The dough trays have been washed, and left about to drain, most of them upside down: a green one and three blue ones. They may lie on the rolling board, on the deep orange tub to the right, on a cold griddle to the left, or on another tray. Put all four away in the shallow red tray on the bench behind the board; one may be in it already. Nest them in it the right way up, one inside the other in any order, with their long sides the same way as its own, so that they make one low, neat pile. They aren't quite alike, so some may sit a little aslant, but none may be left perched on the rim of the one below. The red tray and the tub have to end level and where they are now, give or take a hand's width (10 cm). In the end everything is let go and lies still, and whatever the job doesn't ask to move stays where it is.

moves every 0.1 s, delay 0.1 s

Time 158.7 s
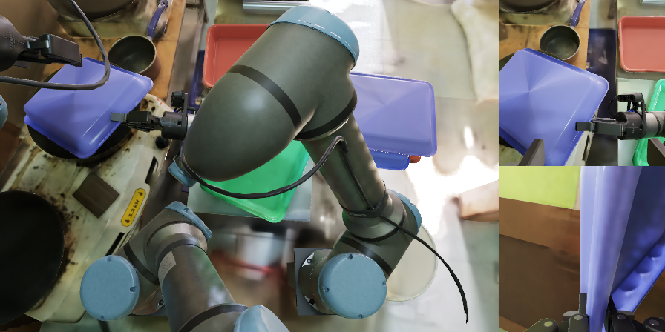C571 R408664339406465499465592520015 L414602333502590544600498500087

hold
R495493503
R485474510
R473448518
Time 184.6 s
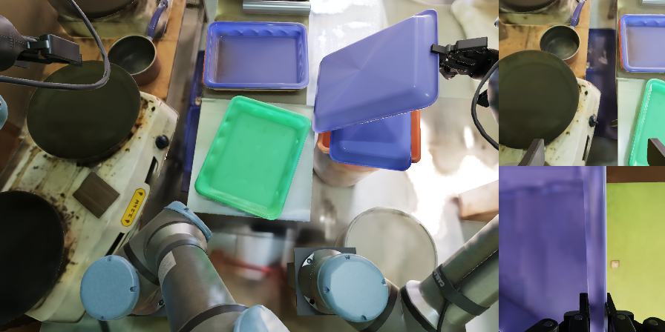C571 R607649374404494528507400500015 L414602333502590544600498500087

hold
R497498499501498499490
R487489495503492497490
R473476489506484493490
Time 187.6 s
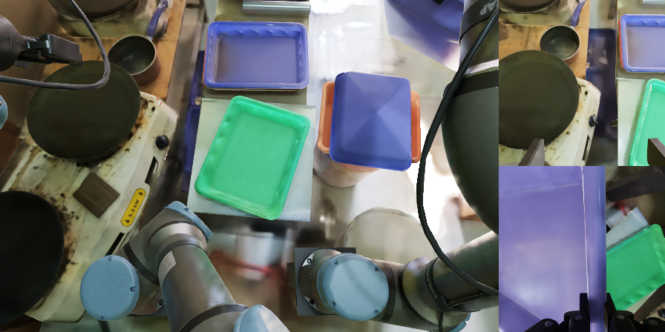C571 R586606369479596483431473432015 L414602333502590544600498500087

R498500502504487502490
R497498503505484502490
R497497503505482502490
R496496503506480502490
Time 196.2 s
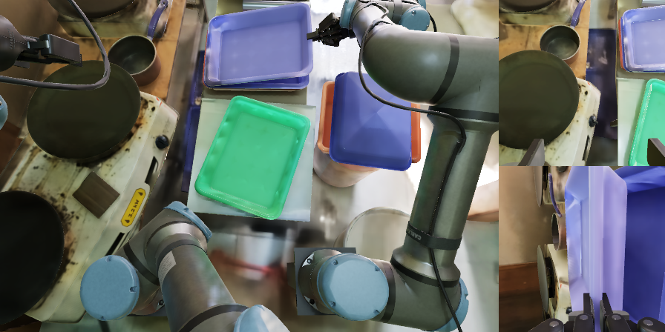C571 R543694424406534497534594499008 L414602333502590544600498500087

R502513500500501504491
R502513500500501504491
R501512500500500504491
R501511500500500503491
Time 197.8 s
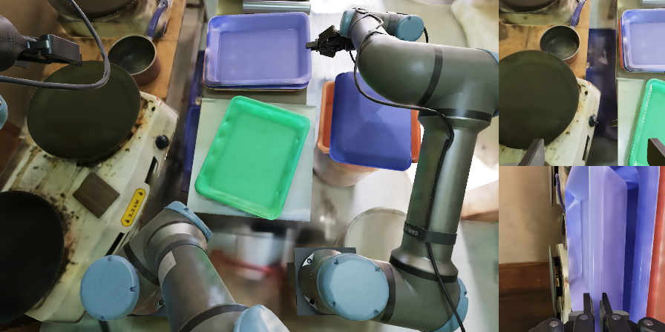C571 R543704425402522497522598500008 L414602333502590544600498500087

R501505500
R501504500
R501504500500500501491
R501505500
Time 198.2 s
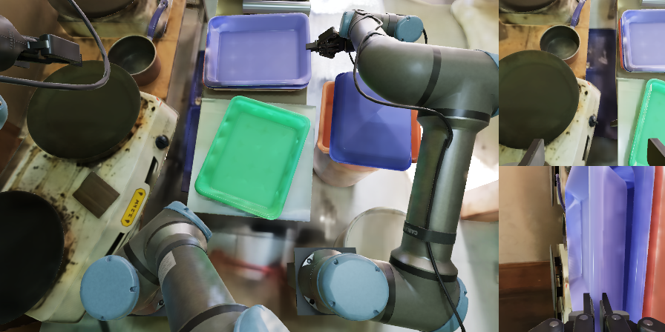C571 R543705424402521497521598500008 L414602333502590544600498500087

R501505500
R502504500500500501491
R502504500
R501504500500500502491
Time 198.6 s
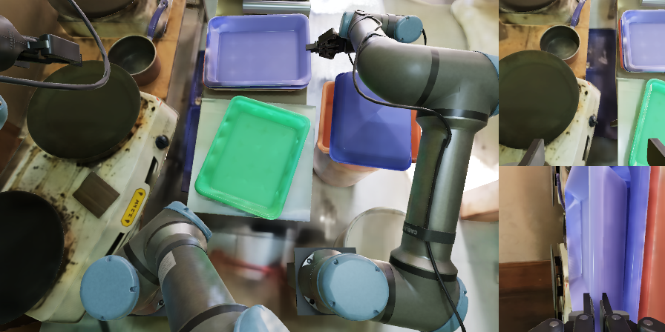C571 R543706424402519497519598500008 L414602333502590544600498500087

R501503500
R501502500
R501502500
R501502500
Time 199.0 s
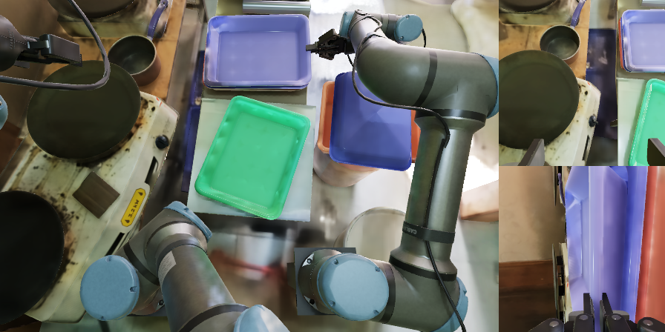C571 R544707424402518497518598500008 L414602333502590544600498500087

hold
hold
hold
hold
R501500500500500500523
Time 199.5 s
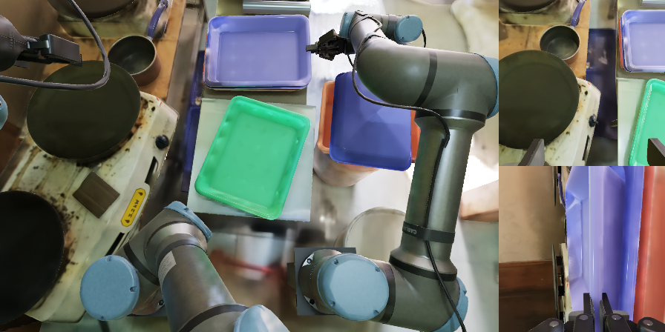C571 R544707424402518497518598500008 L414602333502590544600498500087

R502499500500500500523
R507498500500500500523
R510499500500500500512
R512499499
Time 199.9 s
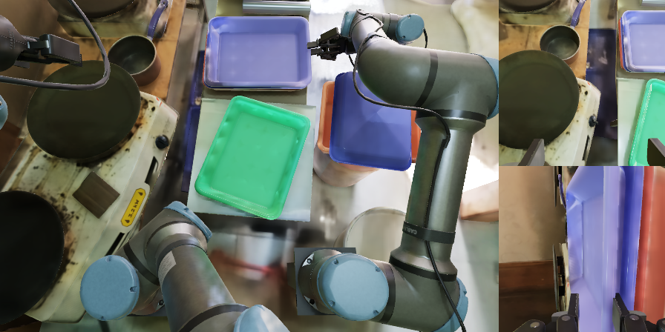C571 R545707425402518497518598500031 L414602333502590544600498500087

R511500499
R510499499
R509500499
R506500499
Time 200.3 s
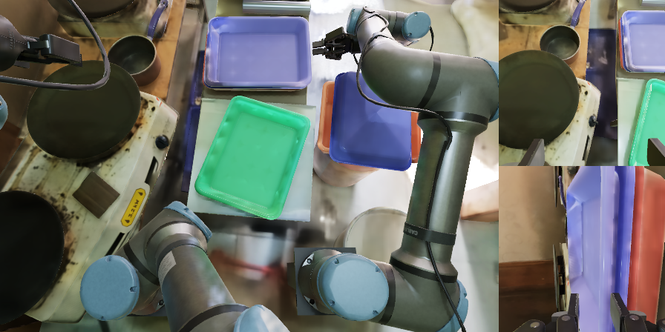C571 R549706425402518497518598500031 L414602333502590544600498500087

R506496499
R507491499
R509487499
R510484500
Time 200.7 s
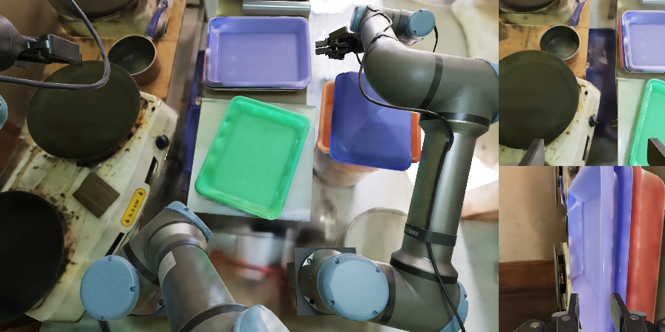C571 R552705424402518497518598499031 L414602333502590544600498500087

R508486500
R505491500
R501495500
R500497500
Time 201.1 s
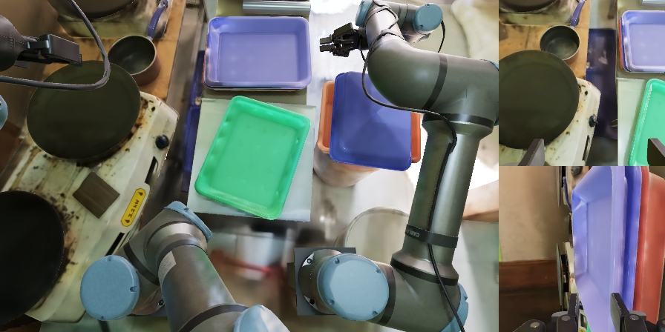C571 R554701424402518497518598499031 L414602333502590544600498500087

R500497500
R500498500
R500498500
hold
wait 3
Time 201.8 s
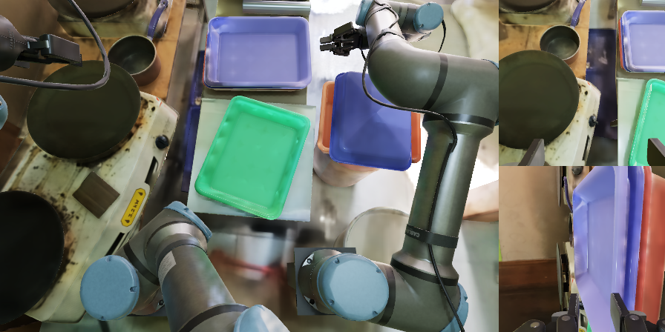C571 R554701424402518497518598500031 L414602333502590544600498500087

hold
R500500498
R500501494499499499500
R500502487499499497500
R500503479499499496500
R499503471499498495500
R499504464499498494500
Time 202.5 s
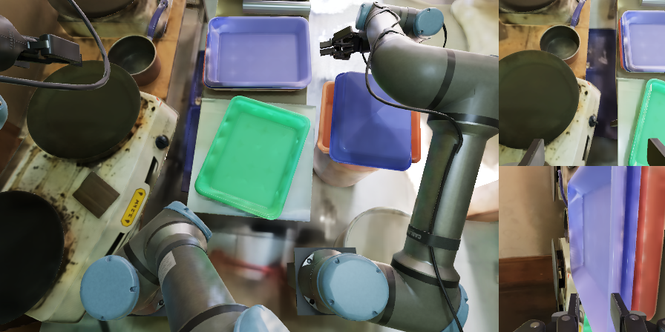C571 R554701420402521496521598499031 L414602333502590544600498500087

R498505458498498493500
R498505452498499492500
R498506446498499491500
R497506441499499490500
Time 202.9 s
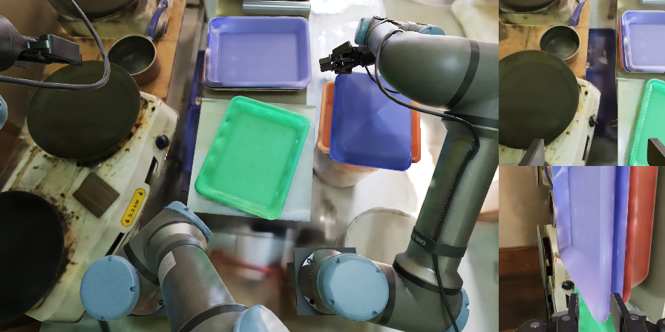C571 R553704402405530492531595498031 L414602333502590544600498500087

R497505439499500490500
R496505438498501490500
R497505438498502490500
R496505440499502491500
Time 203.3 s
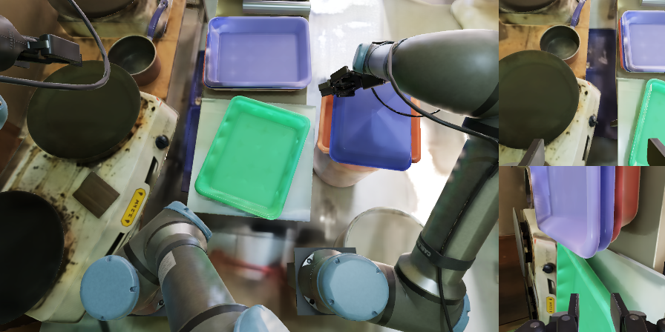C571 R552706380410542492543590496031 L414602333502590544600498500087

R497504444499502492500
R497503450499502493500
R498502458499502494500
R498502468500501495500
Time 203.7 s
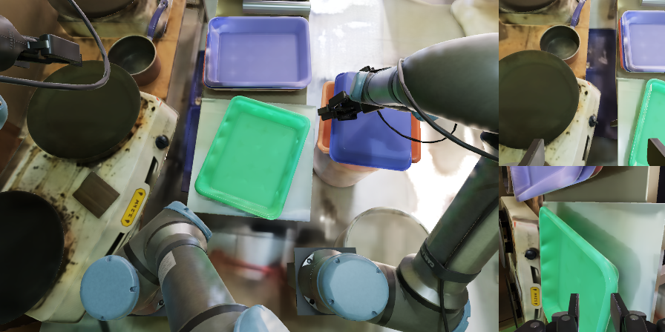C571 R550707360414551494552585494031 L414602333502590544600498500087

R499501481500501497500
R499501492
hold
hold
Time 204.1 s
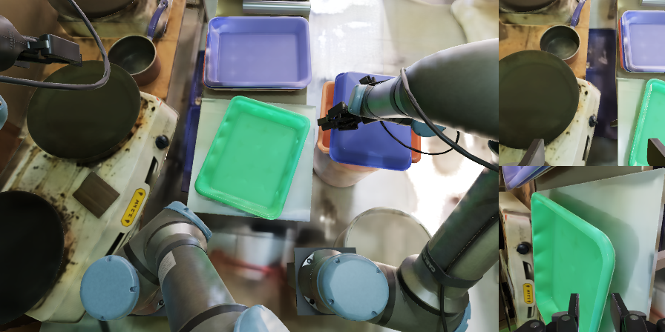C571 R550707353416554495555583493031 L414602333502590544600498500087

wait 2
R490505483496498501500
R470514445488496502500
R454519411482493502500
R460515416483494502500
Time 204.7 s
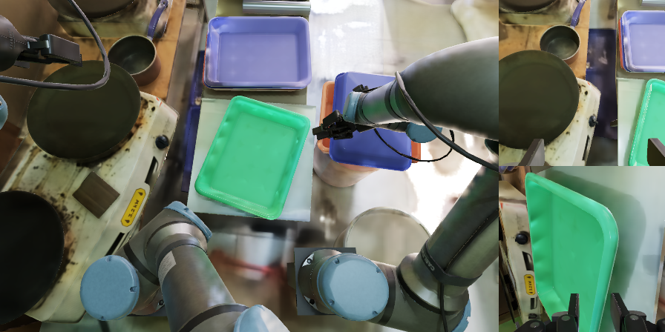C571 R544710341416552487554583487031 L414602333502590544600498500087

R480506456491496501500
R495501489
hold
hold
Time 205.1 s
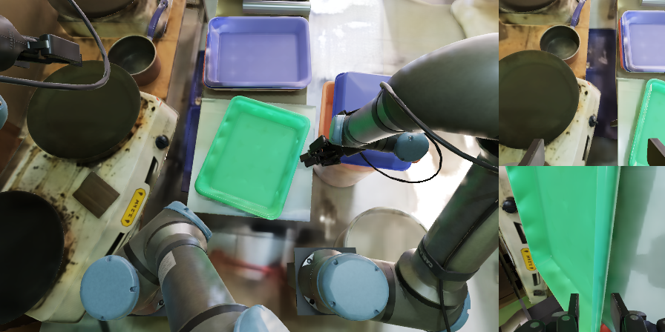C571 R536713325416549477553582480031 L414602333502590544600498500087

hold
R494505499
R478515495
R465523490
R467519488
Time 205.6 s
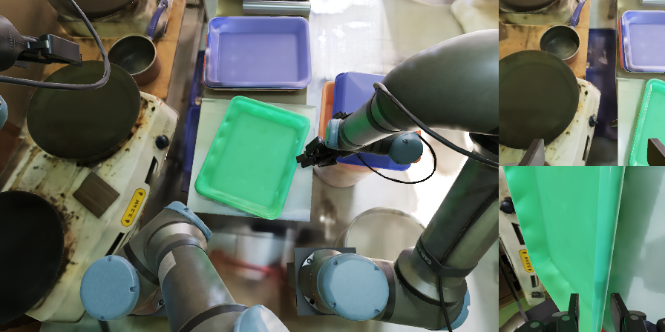C571 R531716324416549478554582481031 L414602333502590544600498500087

R483510493
R495503497
hold
hold
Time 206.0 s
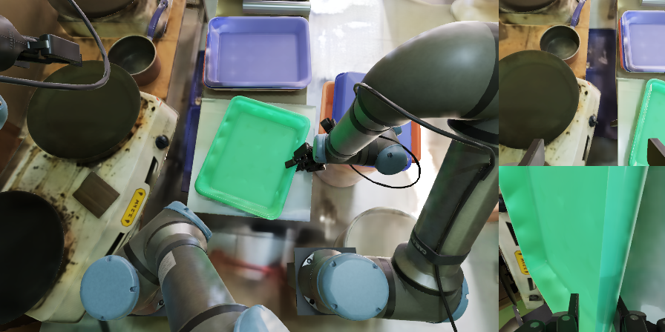C571 R525720322416549477554582481031 L414602333502590544600498500087

hold
R500500499500500499468
R500500499500500499468
R500500500500500499470
R500500501500500500486
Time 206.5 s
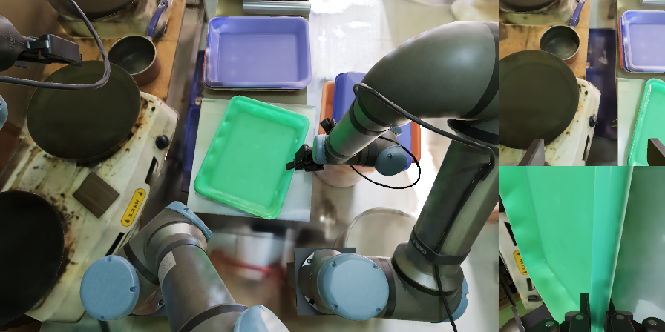C571 R525720322416550477554582480014 L414602333502590544600498500087

R500500501500500500486
R500500500500500500486
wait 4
R500494500
R500488500
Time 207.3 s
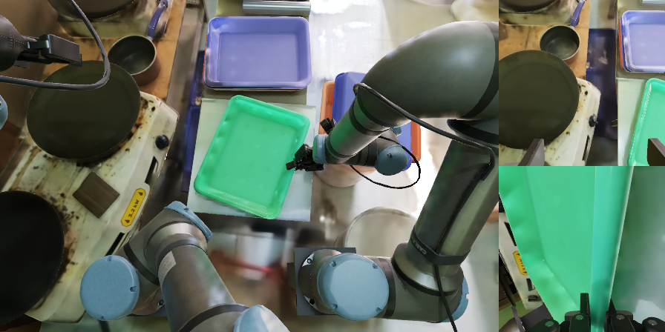C571 R525720322416550477554582480014 L414602333502590544600498500087

R500483500
R500483500
R500483500
R500483500
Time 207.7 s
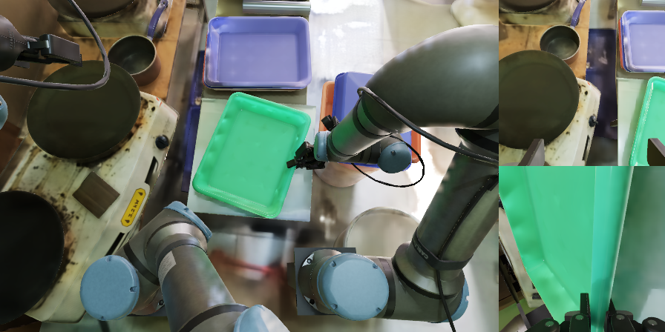C571 R525714322416550477554582480014 L414602333502590544600498500087

R500483500
R500486501
R500492501
R500497500
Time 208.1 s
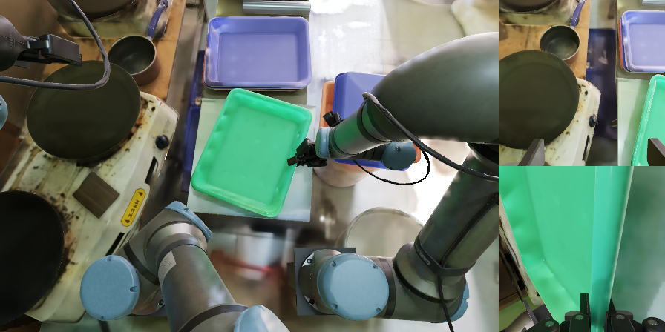C571 R525709322416550477554582480014 L414602333502590544600498500087

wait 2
R498498501500500501490
R493492501500500505490
R485484503500500510490
R479476506501501516490
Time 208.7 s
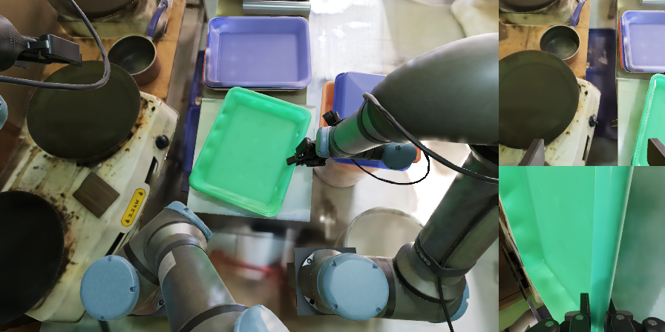C571 R524707322415547477551584480014 L414602333502590544600498500087

R475470511501502519490
R473466517502505522490
R473463525502508522490
R475464533503512522490
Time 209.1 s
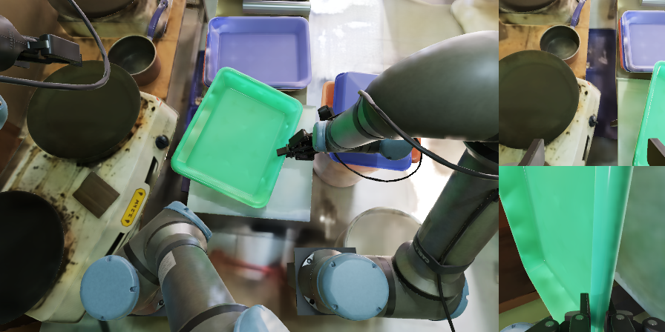C571 R515696326405525482528594480014 L414602333502590544600498500087

R479466541503515519490
R484472547504519516490
R489479552503521512490
R494489553503522508490
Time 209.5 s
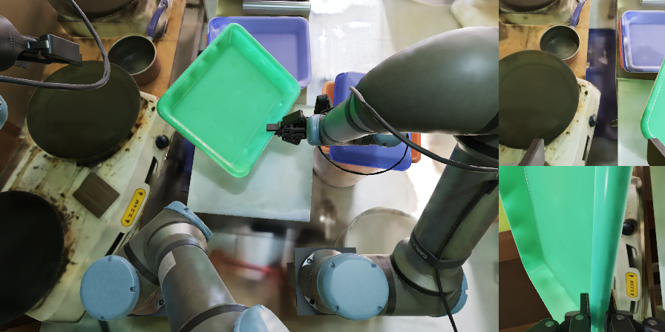C571 R507684341400501502501598481014 L414602333502590544600498500087

R498496553503523503490
R502503548503521500490
R504508542502519498490
R505510534501515496490
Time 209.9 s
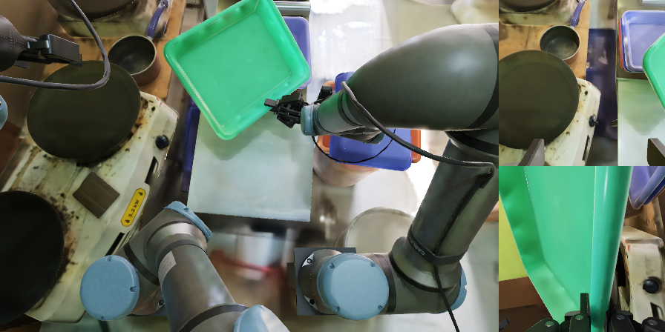C571 R507682360405497530492599486014 L414602333502590544600498500087

R505509525501512496490
R503506515501507497490
R501503506
R500502501
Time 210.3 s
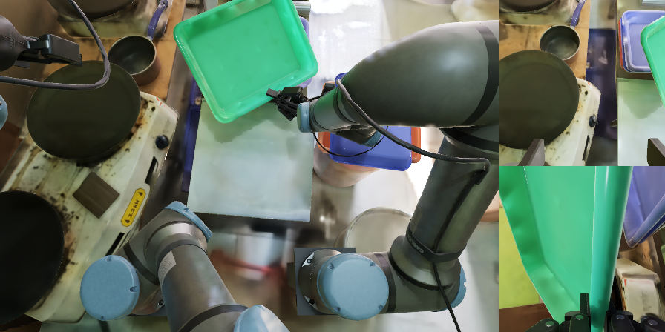C571 R508685368410500543494599488014 L414602333502590544600498500087

hold
hold
hold
hold
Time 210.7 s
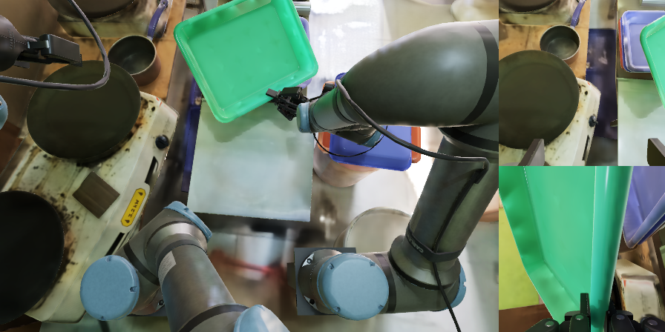C571 R508685369410500543494599488014 L414602333502590544600498500087

R499500503499500500490
R497499510496503500490
R493499521492506500490
R489498530489510499490
R486499537487512498490
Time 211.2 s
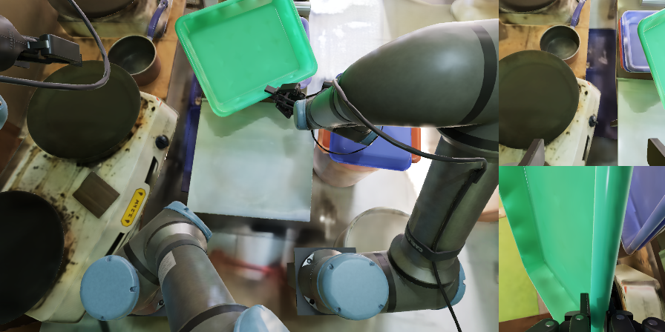C571 R507686373412503547494598481014 L414602333502590544600498500087

R486501539485514497490
R486504539483516495490
R488506535483517493490
R489507530484517491490
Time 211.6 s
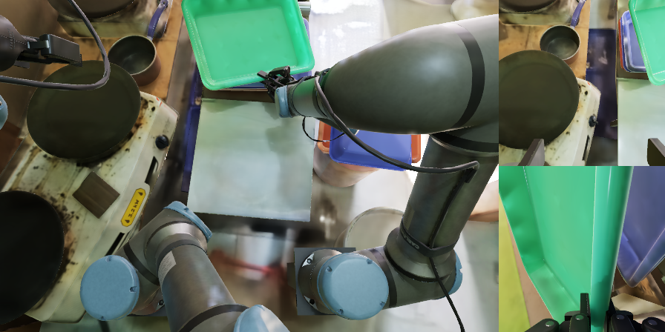C571 R503687386421516559493594465014 L414602333502590544600498500087

R493507524485515490490
R495505517487514489490
R498503511489513489490
R500501507491511490490
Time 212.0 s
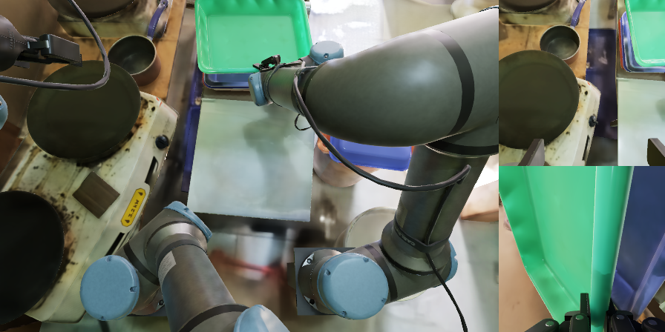C571 R500690395438538568496585448014 L414602333502590544600498500087

R501499504494508492490
R501498502496504494490
R500498501499502497490
R500498501
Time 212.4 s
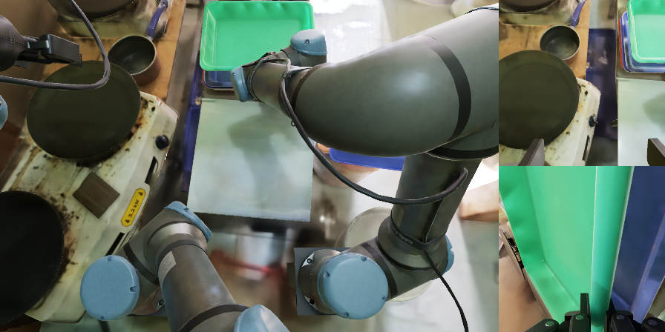C571 R500691396451552570499580440014 L414602333502590544600498500087

R499498500
R499498500
R499498500
hold
hold
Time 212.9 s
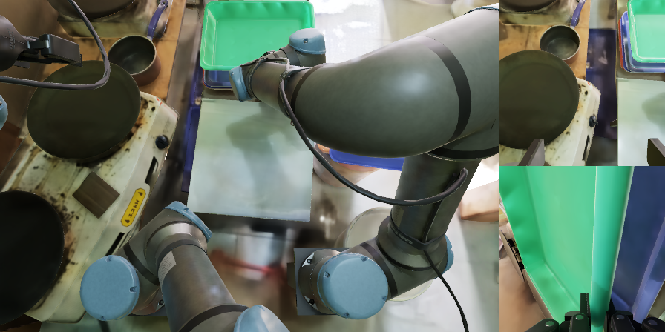C571 R500691397451552571499581441014 L414602333502590544600498500087

hold
hold
R500514501
R500541502
R500553501
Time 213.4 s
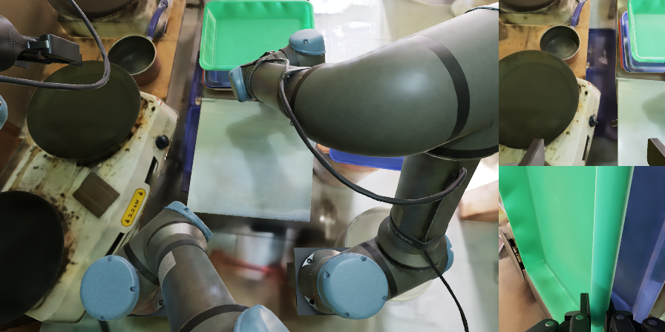C571 R500691397451551571499581441014 L414602333502590544600498500087

R501536500
R501512499
R501502499
R501502499
